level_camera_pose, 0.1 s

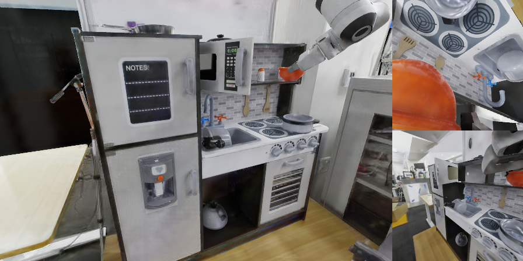R 375 25 787, -67 58 46, -46 16 -87, 8. Camera 290, -1 33 95, 100 3 0
R594506447433558546454516413008

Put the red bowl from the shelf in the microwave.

R580505437429557541460515410001
